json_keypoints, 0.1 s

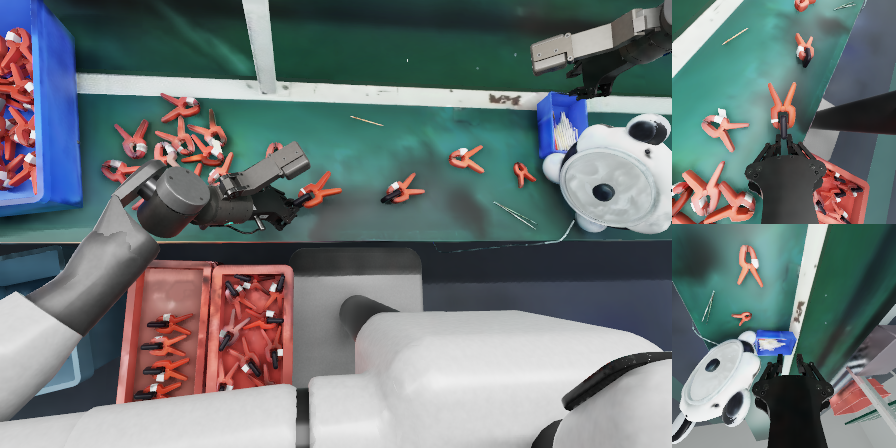R 468 -292 196, 16 -19 -97, 98 13 14, 26. L 268 210 59, 13 -56 -82, -87 -46 18, 10. Camera 150 195 718, 13 -10 -99, -2 -99 10
{"right": {"points": [448.8, -268.5, 311.7, 445.8, -294.7, 192.4, 490.6, -288.6, 198.7]}, "left": {"points": [251.9, 277.7, 157.1, 254.5, 203.3, 61.7, 280.9, 217.5, 56.3]}}

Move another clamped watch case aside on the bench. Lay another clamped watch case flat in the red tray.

{"right": {"points": [448.8, -268.6, 311.6, 445.6, -294.8, 192.4, 490.6, -288.7, 198.6]}, "left": {"points": [235.4, 309.5, 154.9, 240.2, 236.4, 59.4, 257.9, 244.9, 55.8]}}
